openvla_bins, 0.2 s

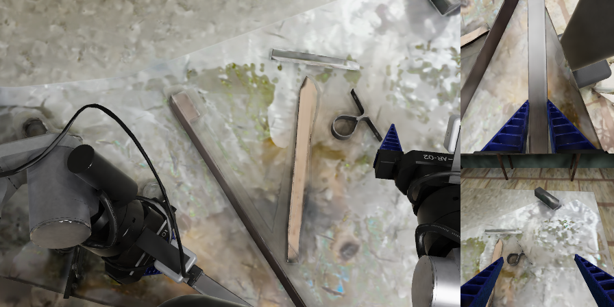R 272 -27 921, 5 -66 75, 100 10 2, 103. L -89 158 1006, 42 45 79, -54 82 -18, 26. Camera 1086, 0 -22 -98

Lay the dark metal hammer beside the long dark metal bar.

128 128 128 128 128 128 255 128 130 136 128 128 128 0
